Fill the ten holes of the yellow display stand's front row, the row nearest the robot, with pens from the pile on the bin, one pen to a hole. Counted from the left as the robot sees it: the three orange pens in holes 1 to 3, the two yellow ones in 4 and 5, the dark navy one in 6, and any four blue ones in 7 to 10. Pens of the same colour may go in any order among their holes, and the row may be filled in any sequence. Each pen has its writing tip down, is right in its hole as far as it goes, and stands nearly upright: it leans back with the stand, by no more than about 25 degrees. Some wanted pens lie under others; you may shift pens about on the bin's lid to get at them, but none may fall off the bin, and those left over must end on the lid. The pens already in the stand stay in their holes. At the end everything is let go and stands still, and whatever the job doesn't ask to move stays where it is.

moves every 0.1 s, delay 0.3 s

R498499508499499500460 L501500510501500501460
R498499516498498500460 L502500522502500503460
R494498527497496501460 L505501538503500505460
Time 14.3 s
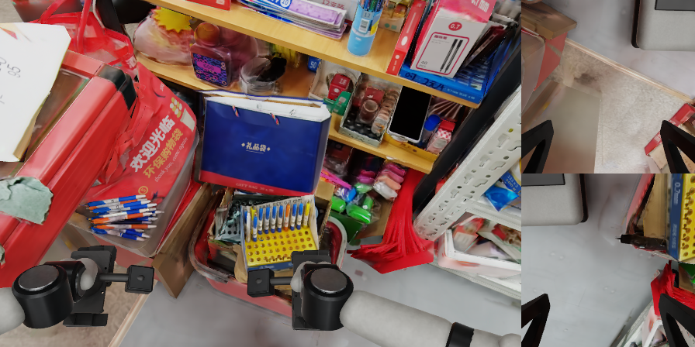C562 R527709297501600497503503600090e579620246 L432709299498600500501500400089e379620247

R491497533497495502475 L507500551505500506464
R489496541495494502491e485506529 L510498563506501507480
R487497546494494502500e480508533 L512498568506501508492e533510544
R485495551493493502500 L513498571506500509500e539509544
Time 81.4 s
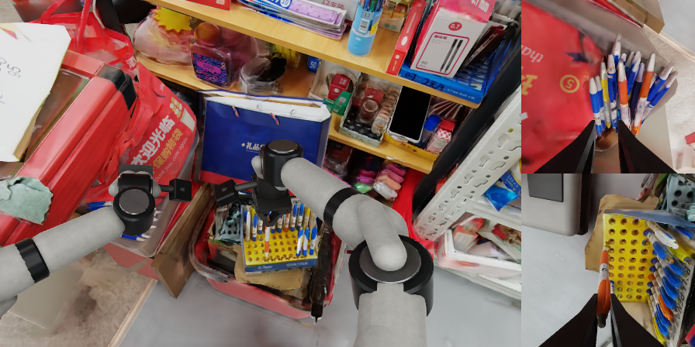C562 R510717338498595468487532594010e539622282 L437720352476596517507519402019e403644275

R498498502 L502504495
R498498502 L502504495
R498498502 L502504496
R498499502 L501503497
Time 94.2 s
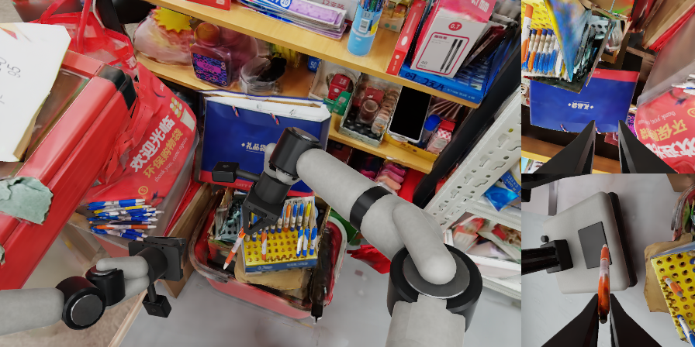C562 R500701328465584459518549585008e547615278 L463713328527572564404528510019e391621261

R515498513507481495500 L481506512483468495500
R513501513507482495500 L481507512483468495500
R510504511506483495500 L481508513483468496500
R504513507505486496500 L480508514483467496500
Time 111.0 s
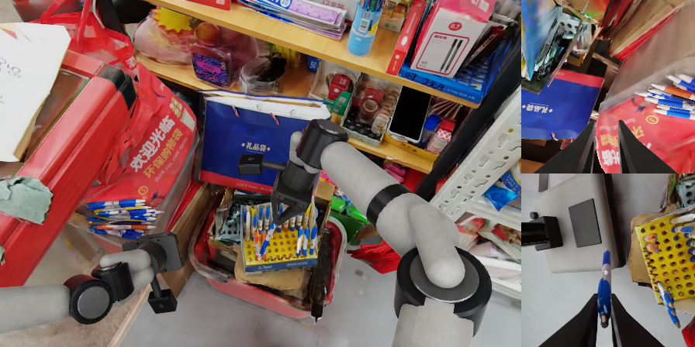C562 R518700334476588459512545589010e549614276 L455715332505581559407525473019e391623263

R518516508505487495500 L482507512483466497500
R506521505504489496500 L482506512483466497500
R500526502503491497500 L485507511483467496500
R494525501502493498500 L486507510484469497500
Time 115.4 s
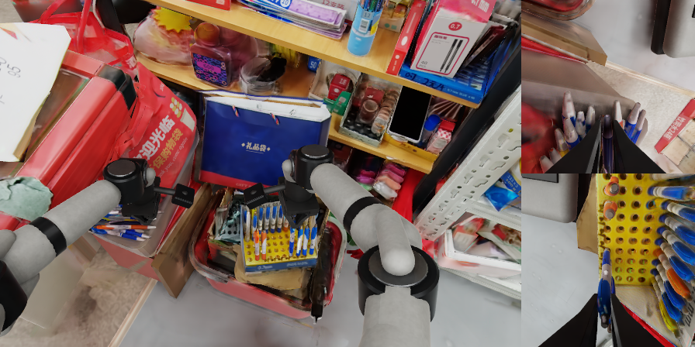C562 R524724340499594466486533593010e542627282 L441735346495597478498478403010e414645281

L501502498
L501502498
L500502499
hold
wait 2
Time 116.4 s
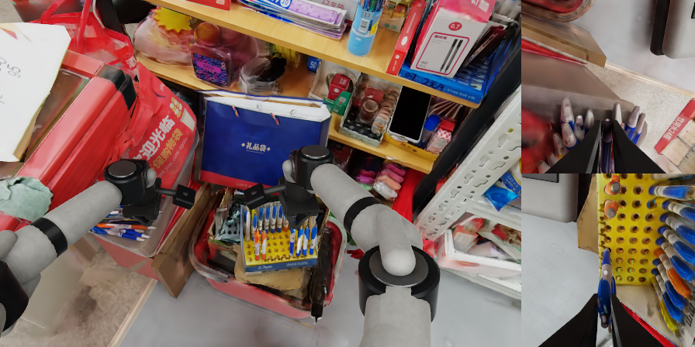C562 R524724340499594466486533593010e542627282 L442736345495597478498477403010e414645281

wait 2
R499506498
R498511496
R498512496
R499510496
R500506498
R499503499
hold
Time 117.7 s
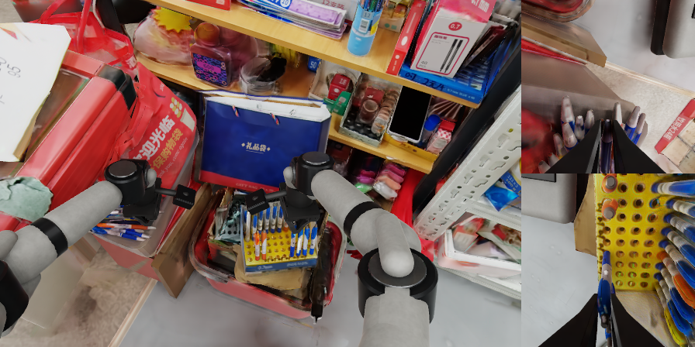C562 R525728339499594466487533593010e543629282 L442736345495597478498477403010e414645281

R498508496 L500500500500501500495
R498509496 L500500500500500499495
R498508497 L500499500500500499495
R498508497 L499500499500500500505
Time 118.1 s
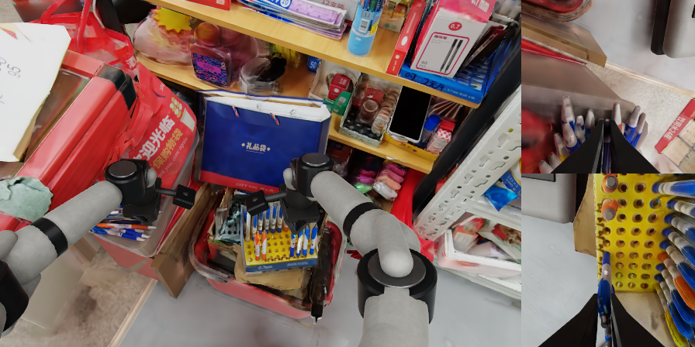C562 R525730338499594467487533593010e542630282 L442736345495597478498478403006e414645281

R499505498
R499502499 Le502496501
Le502496501
hold
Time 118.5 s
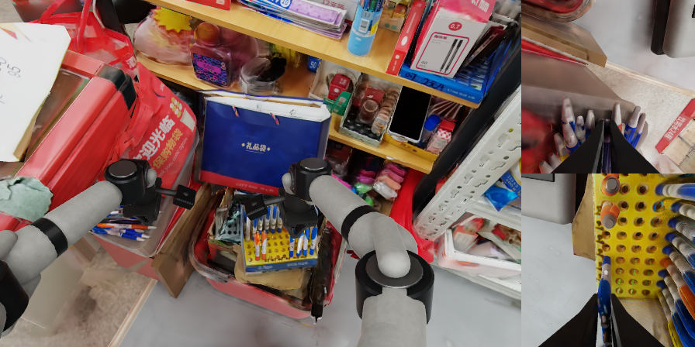C562 R524732337499594466486533593010e542631282 L442736345495597478498478403006e414645281

hold
hold
R499500499500500499520 L500494499
R499500499500500499520 L500488497
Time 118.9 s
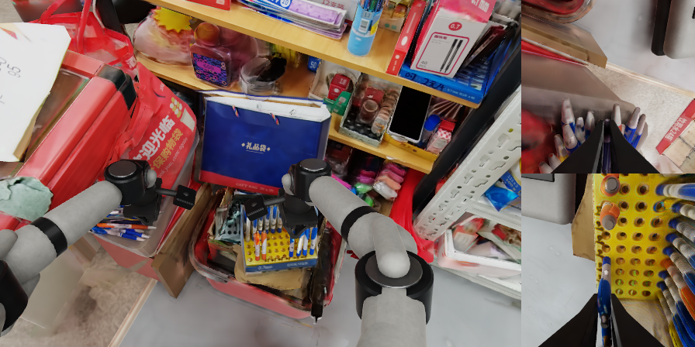C562 R524732337499594466486533593010e542632282 L442736345495597478497478402006e414644281

R499494502500500500514 L500481498
R499488504 L500477498
R499481505 L505476495502506500500
R499475507 L511477493505512501500
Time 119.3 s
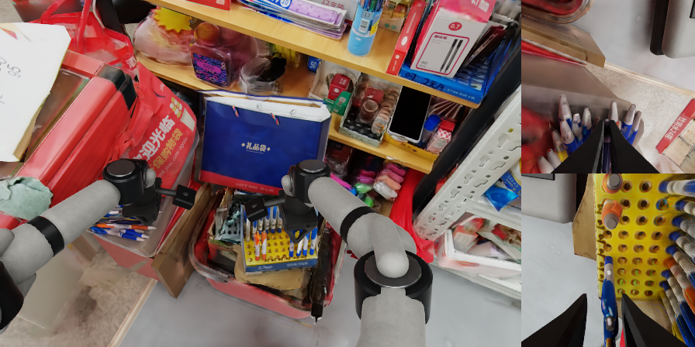C562 R525733337500594466487534593029e542631282 L442733345495598479497479402006e413642281

R499471507500502501500 L519479490510520501500
R499468506499504502500 L523479490514526500500
R493464502497510504500 L519485489515531501500
R488462499495515505500 L512492491517532502500e485480488
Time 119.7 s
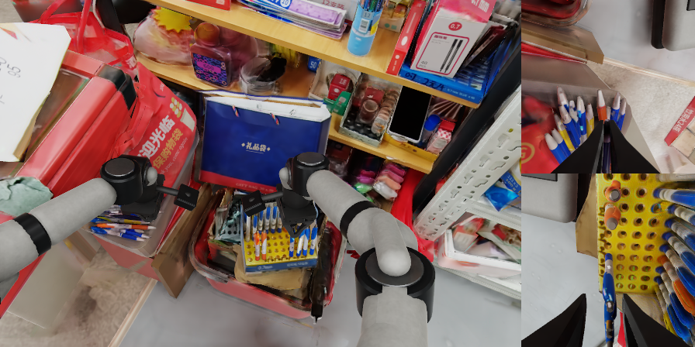C562 R524726339500594466486534593029e542627282 L447724342492599486482485403006e408636279

R484462495494517506500 L511496489517532502500
R482461494494518507500 L513496488517532501500
R481461493494519507500 L515494490517532501500
R483461494493520507500 L514495488517532501500
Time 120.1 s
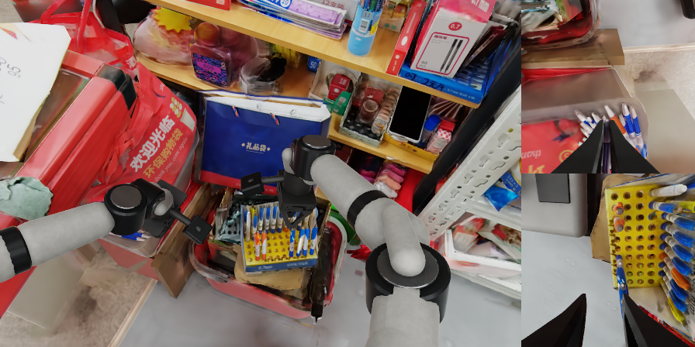C562 R518711338485591461503540592029e544621280 L455721336491598515436506423006e401628274

R483461494493519507500 L515496488517533501500
R483462494494519507500 L516495488517533501500
R483464494495517506500 L516495488516533501500
R485467496496516506500 L517495487516533500500
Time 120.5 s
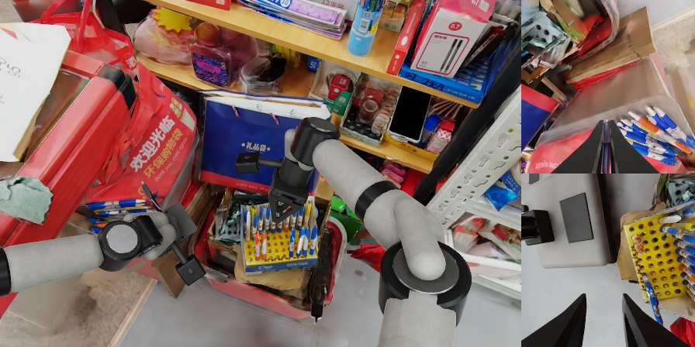C562 R510697334466585459523550583029e546615278 L462720332503592540409519463006e398623270

R488473497497513505500 L517495487517532500500
R491478497497511504500 L517496485517532501500
R493487497498508502500 L518496485516533501500
R493493497498505502500 L519495486516533501500
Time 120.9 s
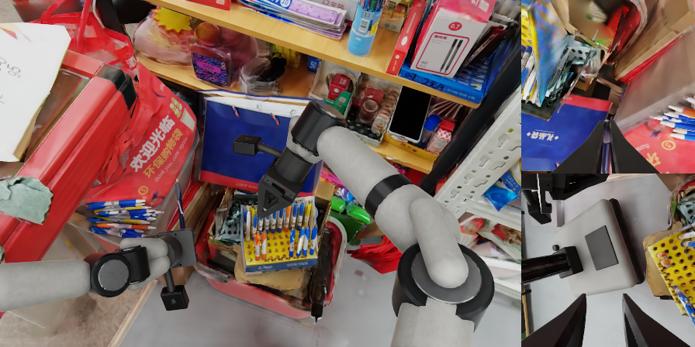C562 R505687332453579461534557575029e548611276 L467720327521582552403521506005e397620268

R493499497499503502500 L519495487517533501500
R493501497 L518496487517532501500
R494505495 L516496490514528500500
R495508495 L515495492512524499500
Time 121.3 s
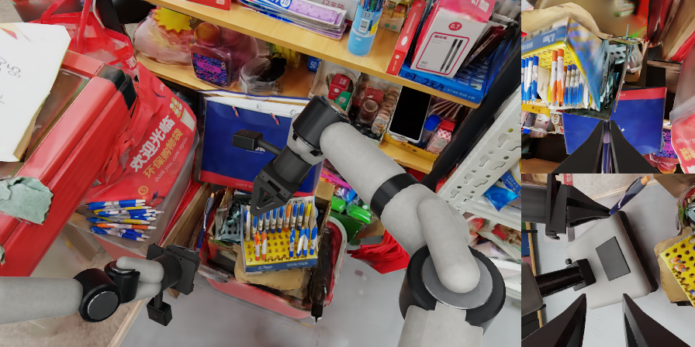C562 R502684331448577463539560570029e549610275 L474719320545571553417513554005e398619268

R496507495 L510496495509516499500
R497506496 L507498495506511500500
R499503498 L505498498503506500500e498504499
L503497500502503499500e497504499
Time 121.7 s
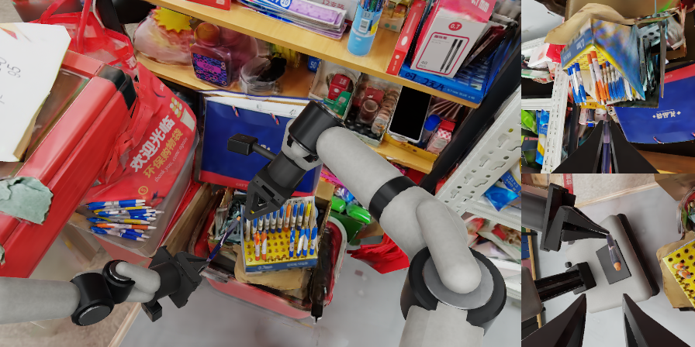C562 R499687329447577463539560570029e550611275 L479718316562563547438502579005e400619269

hold
L501500497
L501501497
L501501497
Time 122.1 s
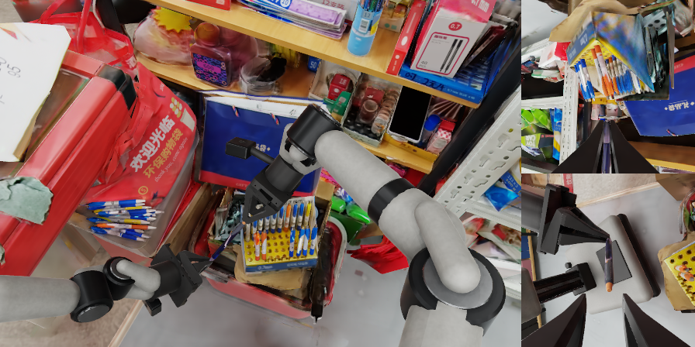C562 R499688329447577463539560570029e550612275 L480717317564562546442499581005e400619269

L500501498
hold
hold
hold
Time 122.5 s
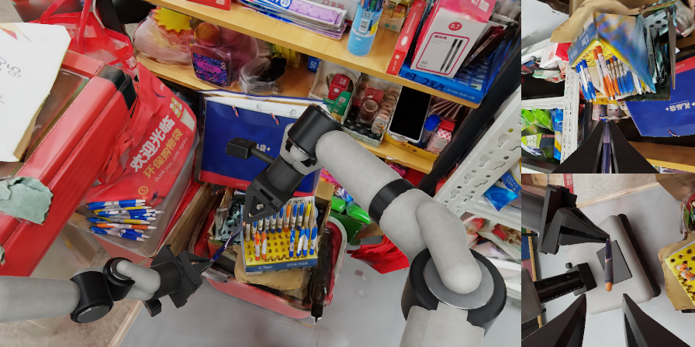C562 R499688329447577463539560570029e551612275 L480717317564562546442499582005e400619269

hold
R498505498501502501495
R497511496503503502495
R494517492502502502493
R491519491
R489515493
R490512494
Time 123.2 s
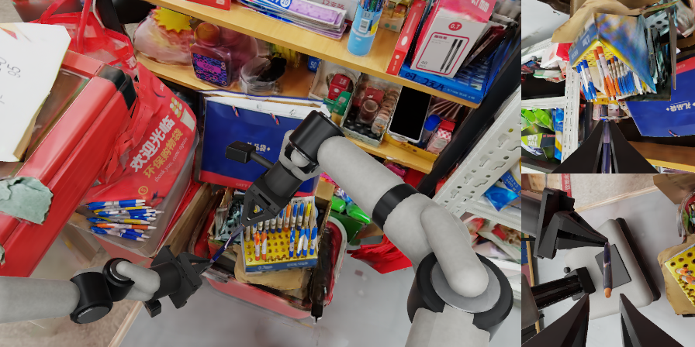C562 R498692327445577467541559570023e552613274 L480717316564562546443499582005e400619269

R495506497
R496502498
R498500500
R498500500
